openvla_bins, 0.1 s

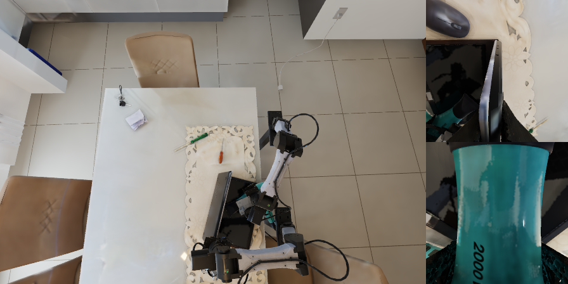R 197 281 1054, -7 18 98, -47 -87 13, 80. L -1 415 856, -16 19 97, -95 -28 -10, 14. Camera 1143, 0 -24 -97

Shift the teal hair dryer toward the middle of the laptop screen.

128 127 126 121 134 132 107 128 128 128 128 128 128 0
